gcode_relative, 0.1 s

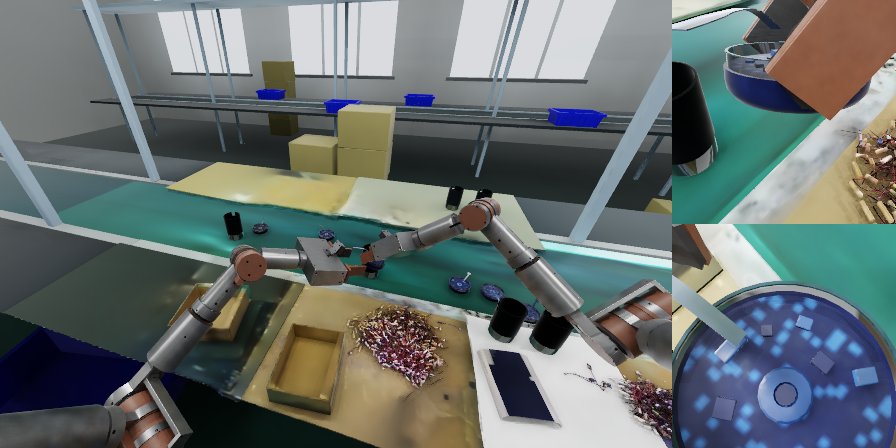R 737 -105 149, 41 61 -68, 58 -74 -33, 66. L 716 -46 151, 37 -87 -34, -92 -40 1, 72. Base. Camera 146 0 618, 85 0 -52, 0 -100 0

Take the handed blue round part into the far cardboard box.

T1 G91 G1 X0.0 Y0.0 Z0.0 A0.0 B0.0 C0.0 S63.5
T2 G91 G1 X0.8 Y-5.7 Z-1.9 A0.1 B-0.4 C-1.4 S72.0
